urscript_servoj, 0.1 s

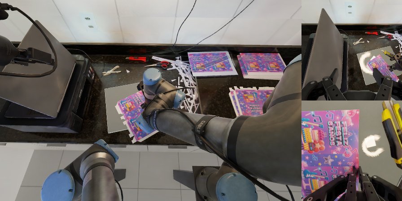R joints -39 -108 -122 -42 91 21, 398 -10 19, -1 0 -100, 50 -86 0, 9. L joints -46 -54 -110 -86 71 40, 378 361 428, 47 -3 -88, 0 -100 3, 88. Camera 77 -9 771, 44 0 -90, 2 -100 0
servoj([-0.6728, -1.8766, -2.1244, -0.7346, 1.5960, 0.3695]) # right
rq_move(230) # right
servoj([-0.7993, -0.9490, -1.9162, -1.5043, 1.2399, 0.7021]) # left
rq_move(0) # left

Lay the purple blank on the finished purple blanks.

servoj([-0.6735, -1.8589, -2.1154, -0.7640, 1.5970, 0.3688]) # right
rq_move(254) # right
